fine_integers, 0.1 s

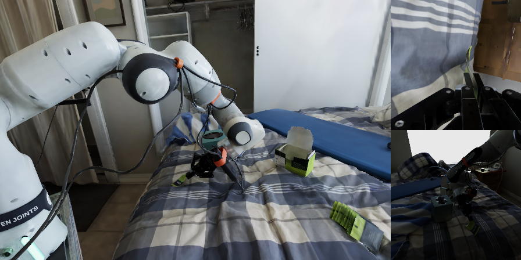R 503 73 109, -70 48 -54, -44 32 84, 7. Camera 125 -553 576, 53 77 -35, 81 -59 -8
50336,7281,10892,11111,-21446,-11679,691

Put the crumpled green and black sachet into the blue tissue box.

50507,7321,10998,11128,-21536,-11714,27
